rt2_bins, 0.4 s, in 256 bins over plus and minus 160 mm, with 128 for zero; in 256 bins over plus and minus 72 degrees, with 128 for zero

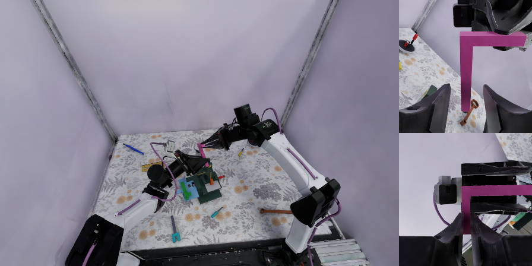R 344 4 362, 22 85 -48, -57 -29 -77, 10. L 325 14 294, 51 -83 24, -72 -26 64, 42. Camera -95 53 879, 70 -5 -72, -9 -100 -2

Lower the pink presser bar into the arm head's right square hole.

0 128 128 128 128 128 128 255 128 128 128 128 128 128 133
